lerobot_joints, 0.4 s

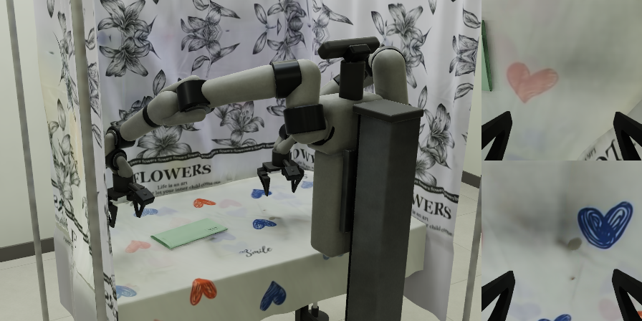R joints -84 36 -101 -103 -20 -10 -53, 341 -59 102, 1 0 -100, 26 97 0, 89. L joints -73 50 -91 -48 -75 -58 5, 389 451 113, 2 0 -100, -24 97 0, 89. Camera -1131 1080 824, 79 -53 -32, -56 -83 0
{"right_j1.pos": -83.9, "right_j2.pos": 36.4, "right_j3.pos": -101.3, "right_j4.pos": -103.4, "right_j5.pos": -20.3, "right_j6.pos": -10.0, "right_j7.pos": -52.6, "right_grip.pos": 99, "left_j1.pos": -72.7, "left_j2.pos": 49.8, "left_j3.pos": -91.5, "left_j4.pos": -48.2, "left_j5.pos": -75.4, "left_j6.pos": -57.8, "left_j7.pos": 5.1, "left_grip.pos": 99}

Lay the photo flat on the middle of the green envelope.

{"right_j1.pos": -83.9, "right_j2.pos": 36.4, "right_j3.pos": -101.3, "right_j4.pos": -103.4, "right_j5.pos": -20.3, "right_j6.pos": -10.0, "right_j7.pos": -52.6, "right_grip.pos": 100, "left_j1.pos": -70.0, "left_j2.pos": 51.0, "left_j3.pos": -85.5, "left_j4.pos": -47.6, "left_j5.pos": -79.9, "left_j6.pos": -60.1, "left_j7.pos": 5.1, "left_grip.pos": 100}
